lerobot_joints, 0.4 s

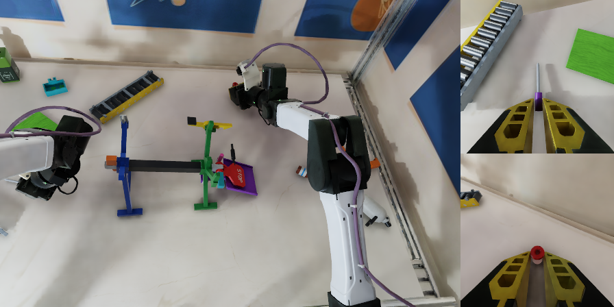R joints 9 147 109 8 -19 -11, 659 -154 23, 75 44 -49, 51 -86 1, 16. L joints -11 109 62 -39 -42 -84, 344 353 20, 17 65 -74, 97 -26 -1, 10. Camera -1 -2 699, 53 -14 -84, -8 -99 12
{"right_j1.pos": 8.6, "right_j2.pos": 147.4, "right_j3.pos": 109.2, "right_j4.pos": 7.8, "right_j5.pos": -19.1, "right_j6.pos": -11.1, "right_grip.pos": 18, "left_j1.pos": -11.1, "left_j2.pos": 109.4, "left_j3.pos": 61.7, "left_j4.pos": -39.2, "left_j5.pos": -41.9, "left_j6.pos": -84.0, "left_grip.pos": 11}

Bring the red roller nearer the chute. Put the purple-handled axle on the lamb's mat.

{"right_j1.pos": 8.6, "right_j2.pos": 147.4, "right_j3.pos": 109.2, "right_j4.pos": 7.8, "right_j5.pos": -19.1, "right_j6.pos": -11.1, "right_grip.pos": 5, "left_j1.pos": -10.9, "left_j2.pos": 109.5, "left_j3.pos": 61.0, "left_j4.pos": -37.2, "left_j5.pos": -41.7, "left_j6.pos": -83.7, "left_grip.pos": 0}
